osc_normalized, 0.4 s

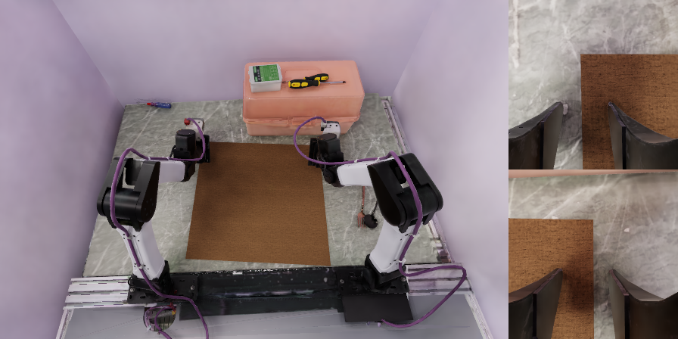R 438 -219 25, 81 -7 -59, -8 -100 1, 46. L 478 225 23, 81 -7 -59, -9 -100 0, 46. Camera -82 22 875, 48 0 -88, -3 -100 -2

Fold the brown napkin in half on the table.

[0.002, 0.000, 0.002, 0.006, -0.004, 0.006, -0.06, -0.004, 0.000, 0.001, 0.000, 0.000, 0.000, -0.05]
